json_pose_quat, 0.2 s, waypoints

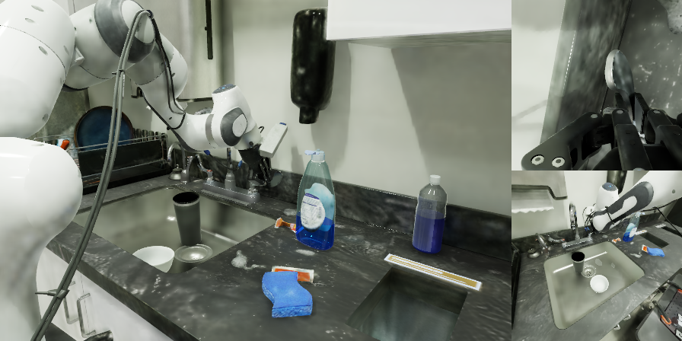R 802 120 61, 45 -12 -88, -89 -14 -43, 14. Camera -109 -453 407, 80 54 -27, 56 -83 0
{"arm": {"position": [0.802, 0.120, 0.061], "rotation": [0.108, -0.725, 0.646, -0.215], "gripper": 0.014}}

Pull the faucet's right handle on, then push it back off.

{"arm": {"position": [0.783, 0.119, 0.061], "rotation": [0.129, -0.643, 0.726, -0.204], "gripper": 0.000}}
